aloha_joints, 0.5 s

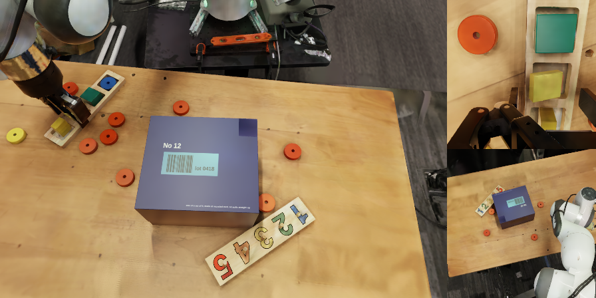R joints -23 23 -14 -114 8 137 -12, 495 -357 20, 0 0 -100, 51 86 0, 63. Camera 847 -32 556, -45 1 -89, 2 100 1
[-0.394, 0.402, -0.242, -1.991, 0.141, 2.393, -0.201, 0.76]

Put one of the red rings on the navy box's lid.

[-0.385, 0.357, -0.246, -2.046, 0.117, 2.411, -0.197, 0.77]
